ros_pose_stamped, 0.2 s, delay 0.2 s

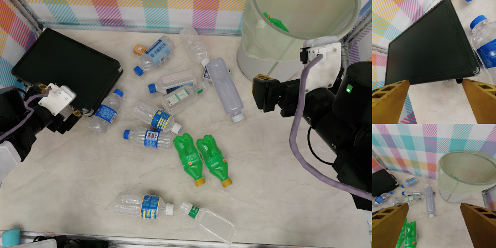R 399 -188 339, 83 25 -49, 29 -96 0, 93. L 419 381 87, 72 -6 -70, -50 -74 -46, 92. Camera 157 -6 753, 30 1 -95, 5 -100 0
right_pose: {position: {x: 0.3985, y: -0.1882, z: 0.3391}, orientation: {x: -0.855, y: -0.126, z: -0.497, w: 0.073}}
right_gripper: {position: 0.0927}
left_pose: {position: {x: 0.4189, y: 0.3813, z: 0.0871}, orientation: {x: -0.854, y: 0.344, z: -0.372, w: 0.117}}
left_gripper: {position: 0.0922}

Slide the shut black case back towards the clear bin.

right_pose: {position: {x: 0.3983, y: -0.1883, z: 0.3394}, orientation: {x: -0.855, y: -0.126, z: -0.498, w: 0.073}}
right_gripper: {position: 0.0930}
left_pose: {position: {x: 0.4709, y: 0.3478, z: 0.0780}, orientation: {x: -0.870, y: 0.295, z: -0.374, w: 0.130}}
left_gripper: {position: 0.0930}
